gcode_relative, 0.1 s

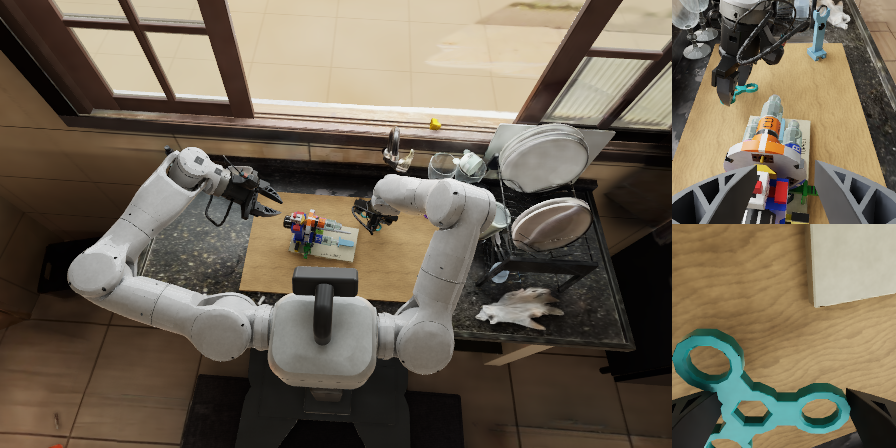R 474 -121 61, 24 17 -96, 24 94 22, 67. L 367 161 270, -1 -79 -61, -100 1 0, 43. Camera -178 -25 1209, 47 2 -88, 6 -100 1

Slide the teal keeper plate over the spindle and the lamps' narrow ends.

T1 G91 G1 X-2.9 Y0.9 Z0.8 A3.2 B1.2 C-2.6 S25.4
T2 G91 G1 X0.0 Y0.0 Z0.0 A0.0 B0.0 C0.0 S43.3
